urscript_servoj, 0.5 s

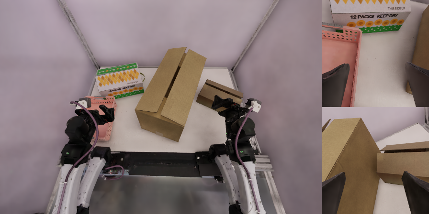R joints 4 12 29 -15 15 24, 223 -322 285, 98 -19 4, -16 -90 -41, 87. L joints -8 16 34 -30 -4 -14, 210 285 241, 98 -4 -21, 1 -97 22, 87. Camera -128 -5 838, 50 -1 -87, -2 -100 -1
servoj([0.0648, 0.2121, 0.5084, -0.2554, 0.2544, 0.4131]) # right
rq_move(0) # right
servoj([-0.1328, 0.2800, 0.5855, -0.5179, -0.0687, -0.2450]) # left
rq_move(0) # left

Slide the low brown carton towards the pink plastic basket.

servoj([-0.0910, 0.6207, 0.6942, -0.2732, 0.1333, 0.4104]) # right
servoj([-0.3975, 0.2898, 0.6143, -0.5608, -0.1500, -0.2130]) # left
rq_move(235) # left
